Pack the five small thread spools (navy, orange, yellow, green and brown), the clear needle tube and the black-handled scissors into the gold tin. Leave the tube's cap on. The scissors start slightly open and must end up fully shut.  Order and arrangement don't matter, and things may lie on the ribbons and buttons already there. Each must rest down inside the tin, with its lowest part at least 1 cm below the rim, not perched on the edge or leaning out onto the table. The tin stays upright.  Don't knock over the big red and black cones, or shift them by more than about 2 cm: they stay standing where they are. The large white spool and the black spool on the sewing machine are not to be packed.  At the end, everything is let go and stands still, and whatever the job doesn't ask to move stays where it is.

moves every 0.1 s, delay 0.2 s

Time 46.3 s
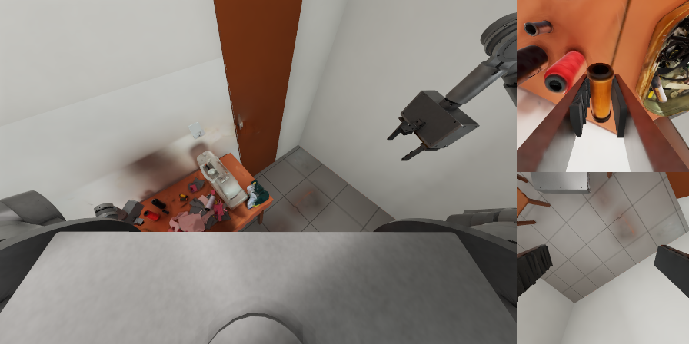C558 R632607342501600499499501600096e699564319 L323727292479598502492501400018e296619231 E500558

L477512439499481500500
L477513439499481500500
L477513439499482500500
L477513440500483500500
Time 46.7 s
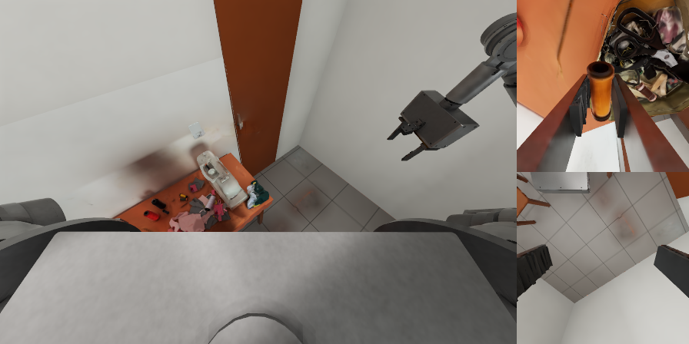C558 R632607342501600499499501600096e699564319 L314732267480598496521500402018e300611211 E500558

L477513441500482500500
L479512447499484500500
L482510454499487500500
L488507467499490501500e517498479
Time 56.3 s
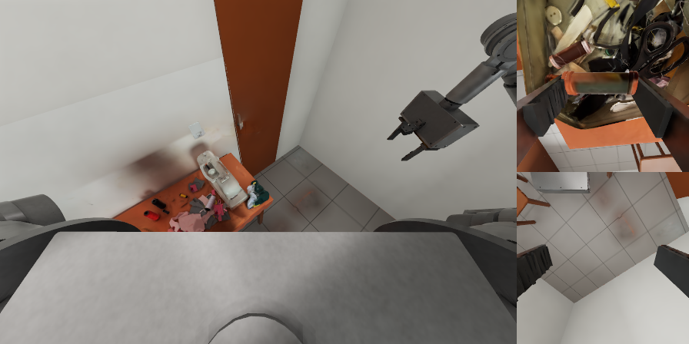C558 R632607342501600499499501600096e699564319 L308741244500600500585499552057e346631182 E500558

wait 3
L500512500500501501500
L500523500
L501528501
L500529501
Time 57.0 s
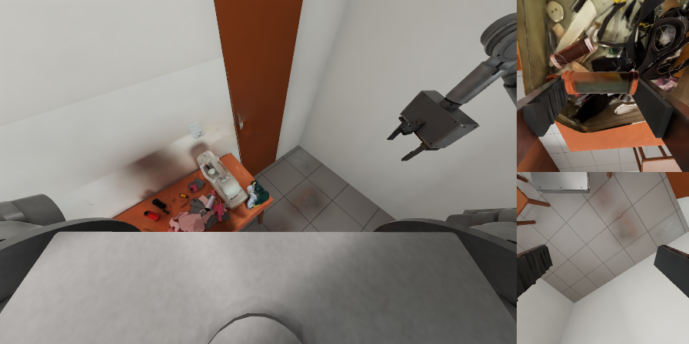C558 R632607342501600499499501600096e699564319 L308747243499600500586500552057e347633183 E500558

L500522501
L500516501
L500512501
L501509501
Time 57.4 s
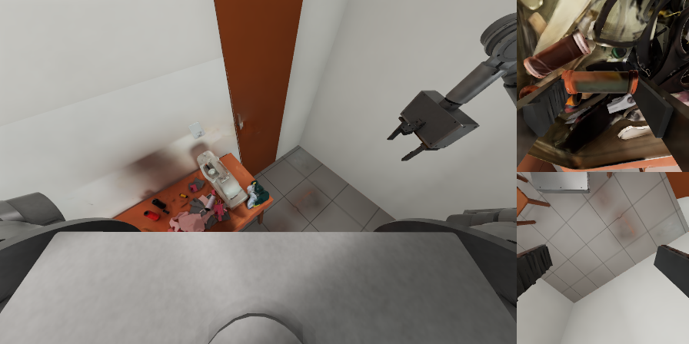C558 R632607342501600499499501600096e699564319 L308756243500600500586500552057e348637187 E500558

L501505501499501500514
L500502500499501500509
hold
hold
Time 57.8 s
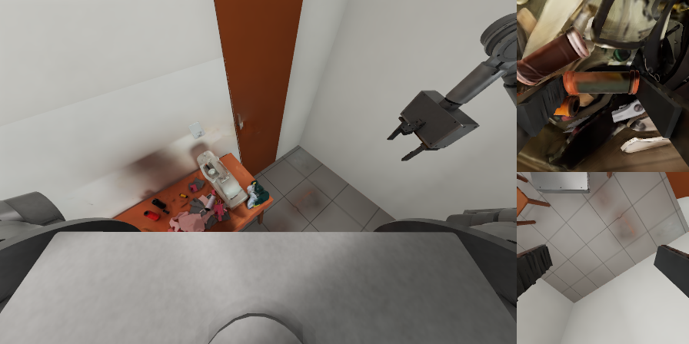C558 R632607342501600499499501600096e699564319 L308758244499600500586501551068e348639188 E500558

hold
hold
L501486501
L501471501
L506461513500498500494
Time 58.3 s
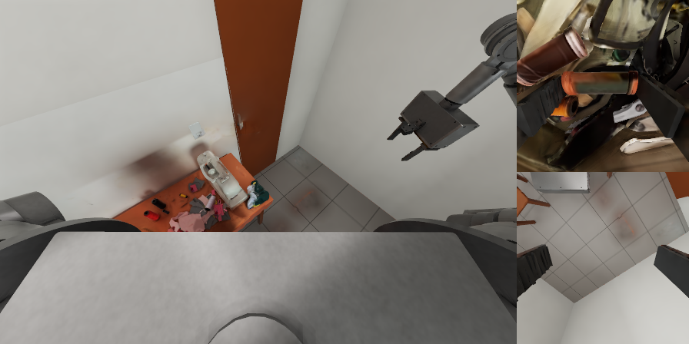C558 R632607342501600499499501600096e699564319 L308756244500600500586501551067e348638187 E500558

L512456525500496500494
L519472541501494500488
L523489551501492500488
L525497557501492500488
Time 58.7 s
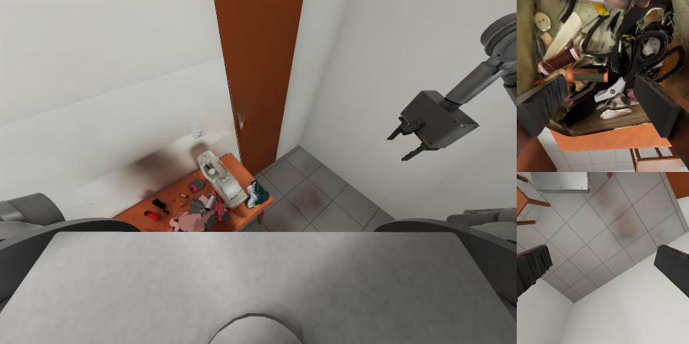C558 R632607342501600499499501600096e699564319 L313741253500600499583501556056e348638188 E500558

L526499558501493500488
L526499558501493500488
L526499558501492500492
L526500558501492499500
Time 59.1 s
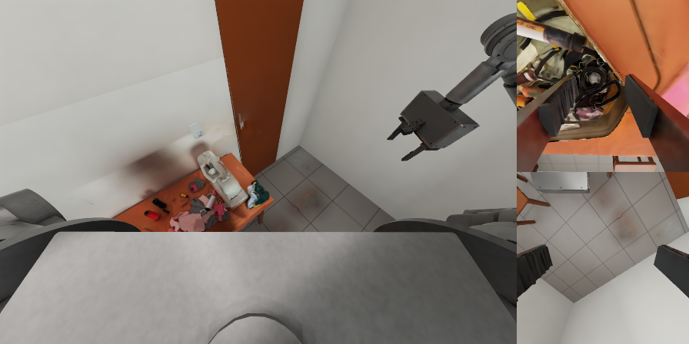C558 R632607342501600499499501600096e699564319 L323740277499600499576501566039e351651203 E500558

L526500557501492499500
L526500557501492500500
L526501557501493500500
L526502557500492500500
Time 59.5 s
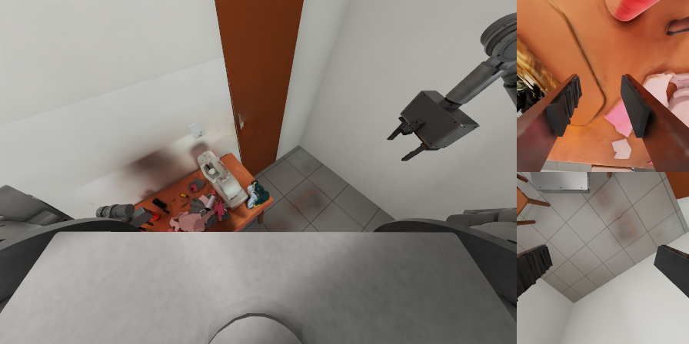C558 R632607342501600499499501600096e699564319 L334740301500600500567500575037e356663224 E500558

L526502557500492500500e523515557
L526503558501492500500
L527504557501492500500
L526505556501493499500
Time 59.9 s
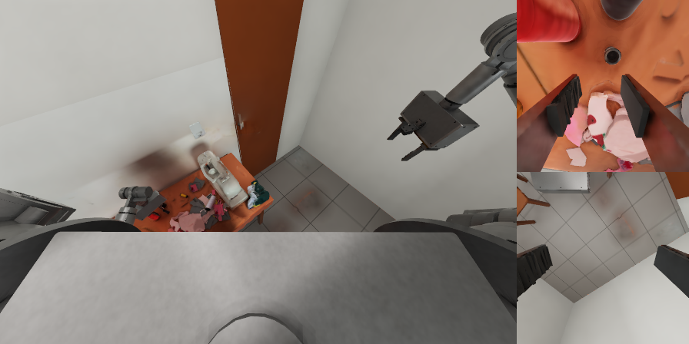C558 R632607342501600499499501600096e699564319 L345742325500600500557500582037e364669247 E500558

L526505556501493499500
L523505549500493500500
L520505542500494500500
L514503530500496500500
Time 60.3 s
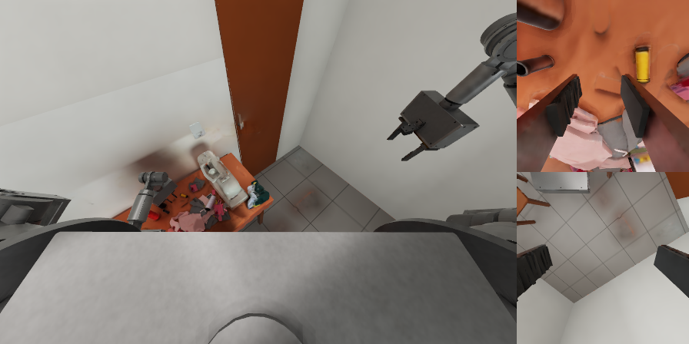C558 R632607342501600499499501600096e699564319 L355744347500600500548500588037e372670267 E500558

L509502520500497500500
L505501510
L502499503
hold
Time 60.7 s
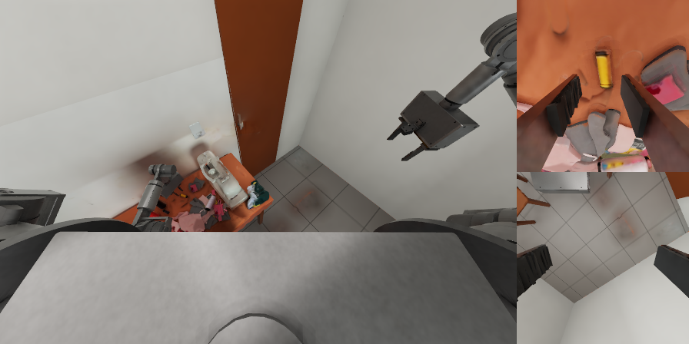C558 R632607342501600499499501600096e699564319 L359746356500600500544500590037e375669277 E500558

hold
L500510500500501500500
L501521500
L501525500
L500525500
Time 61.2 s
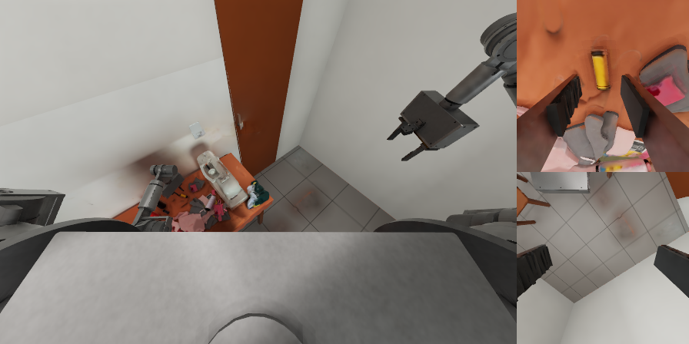C558 R632607342501600499499501600096e699564319 L359750356500600500544500590037e375668278 E500558

L500518500
L500512499
L500510500
L499509500
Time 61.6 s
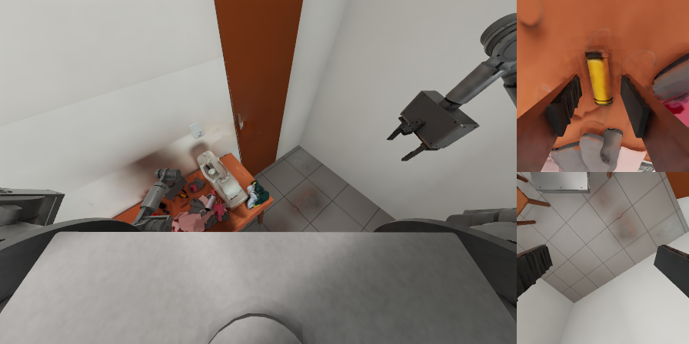C558 R632607342501600499499501600096e699564319 L360759356500600500545500590037e375668278 E500558

L499505500500501500494
L500501500500501500494
L500500500500500500488
L500500500500500500488
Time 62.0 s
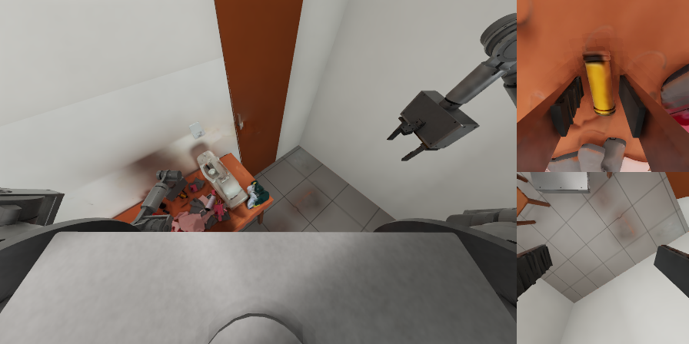C558 R632607342501600499499501600096e699564319 L359761356500600500545500589029e374668279 E500558

L500500500500500500488
L500500500500500500488
L500499500500500500490
L500499500500500500491
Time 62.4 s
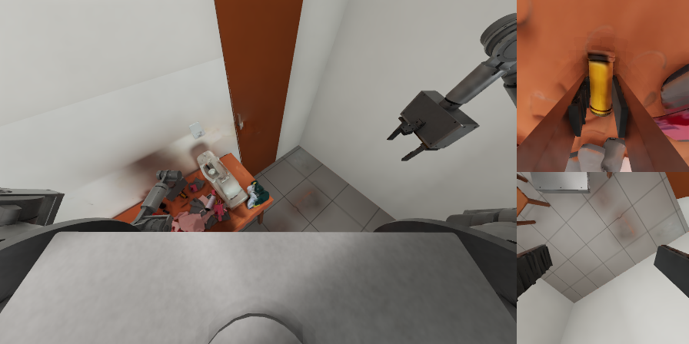C558 R632607342501600499499501600096e699564319 L359761356500600500545500589018e374668279 E500558

L500500500500500500494
L500500500500500500504
hold
hold
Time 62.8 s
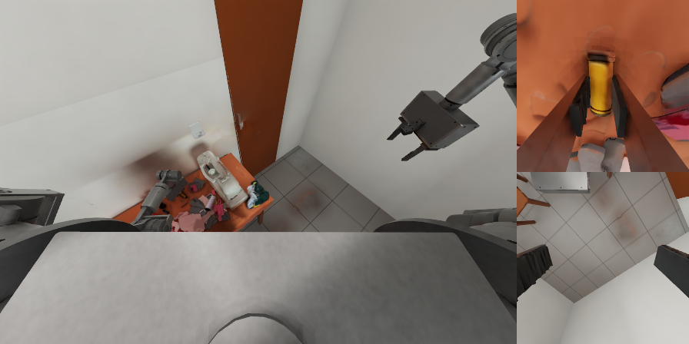C558 R632607342501600499499501600096e699564319 L359761356500600500545500589018e374668279 E500558

L500484500
L500469500
L497457490501502500500
L494448480501504500500
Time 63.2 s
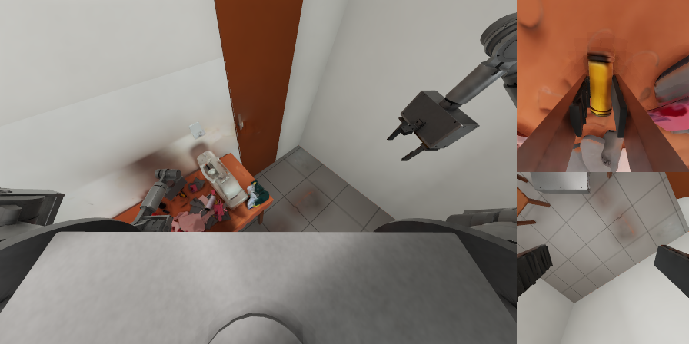C558 R632607342501600499499501600096e699564319 L359754356500600500545500589018e374669276 E500558

L487465462500515500500
L482485447500524500500
L478496439500524501500
L477500439500522501500
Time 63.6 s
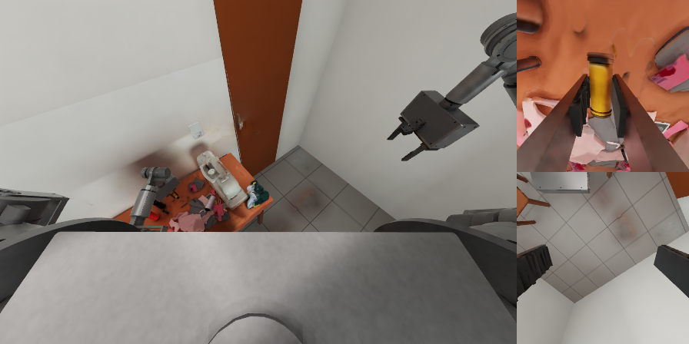C558 R632607342501600499499501600096e699564319 L355739341500600501563499578018e369669262 E500558

L475501440499521500500
L472501440499520500500
L469501441500521501500
L468502442500524501500
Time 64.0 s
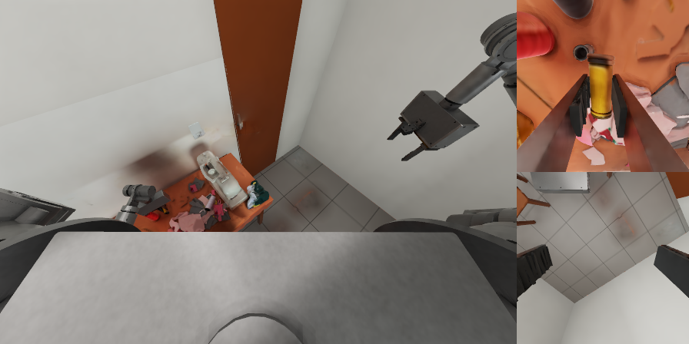C558 R632607342501600499499501600096e699564319 L345739316501600501585499553018e356665236 E500558

L467502442499525501500
L465501443499525501500
L464501444499524501500
L463502444499523501500
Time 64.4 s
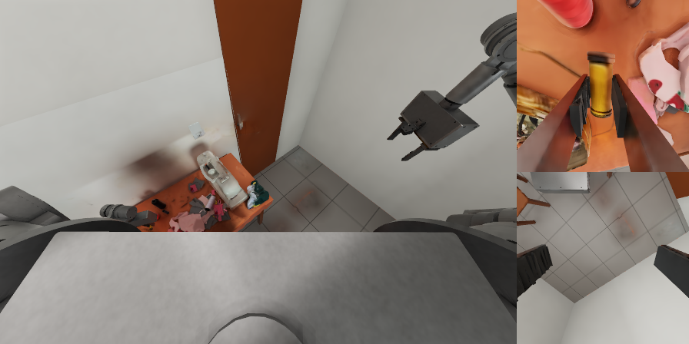C558 R632607342501600499499501600096e699564319 L329740289500600501599500513018e339650210 E500558

L463502444499523500500
L463501444499523500500
L466501451499520501500
L471501457499517501500
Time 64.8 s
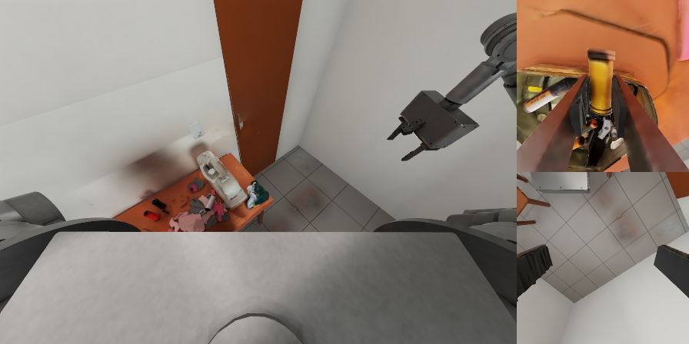C558 R632607342501600499499501600096e699564319 L316741270501600502598500481018e329634196 E500558

L479500469499512500500
L485499478499508500500
L493500489500504500500
L498500496
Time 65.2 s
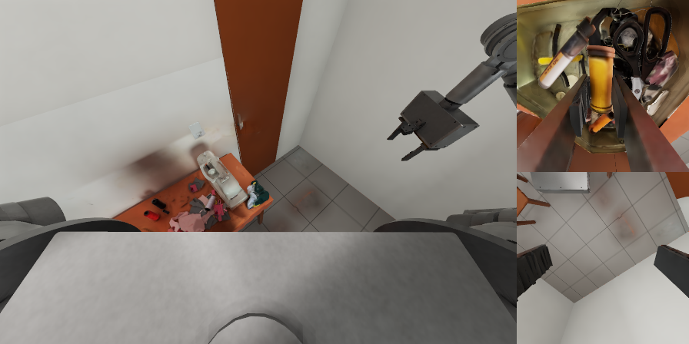C558 R632607342501600499499501600096e699564319 L307741256500600501593500463018e323622190 E500558

hold
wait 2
L499511501
L499523501499500501500
L500527502
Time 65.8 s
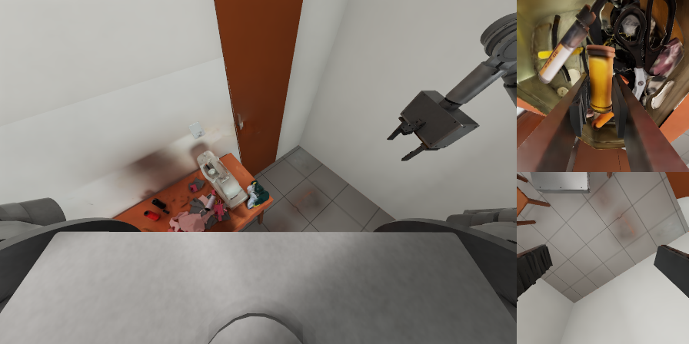C558 R632607342501600499499501600096e699564319 L306743255500600501592500462018e323622190 E500558

L501528502
L501522501
L501516501
L500512500
